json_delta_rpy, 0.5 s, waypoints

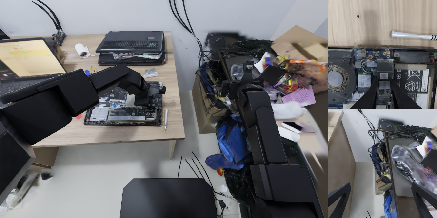R 612 -277 157, 85 -11 -52, -3 -99 15, 99. L 582 92 40, 0 -30 -96, -100 1 0, 21. Base. Camera 218 27 630, 50 0 -87, 0 -100 0

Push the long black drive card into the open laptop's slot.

{"right": {"rotation": {"roll": -0.1, "pitch": -0.3, "yaw": -0.2}}, "left": {"position": {"x": 4.0, "y": 12.0, "z": -4.0}, "rotation": {"roll": 1.8, "pitch": 0.1, "yaw": 1.0}, "grip": 0.42}, "base": {"forward": 0.0, "left": 0.3, "turn_left": 0.0}}
